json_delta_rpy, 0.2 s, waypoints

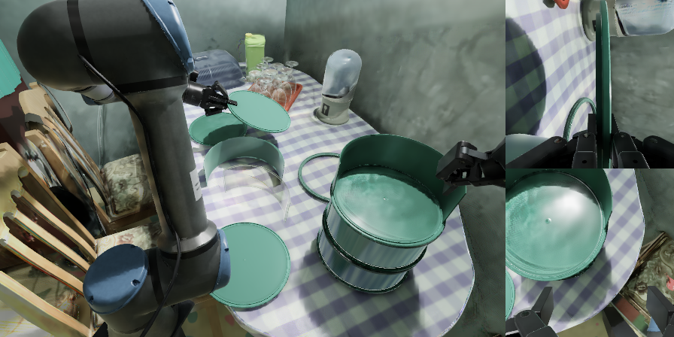R 270 -182 393, 37 0 -93, -1 -100 0, 82. L 647 438 190, 52 -77 -38, 17 -34 93, 11. Camera -114 -7 703, 66 32 -68, 44 -90 0

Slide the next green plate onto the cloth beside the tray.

{"right": {"position": {"x": 1.7, "y": -15.3, "z": 2.1}, "rotation": {"roll": -0.1, "pitch": -0.1, "yaw": 0.2}, "grip": 1.00}, "left": {"position": {"x": 56.3, "y": -69.6, "z": -28.0}, "rotation": {"roll": -0.6, "pitch": 0.2, "yaw": 0.7}, "grip": 0.00}}
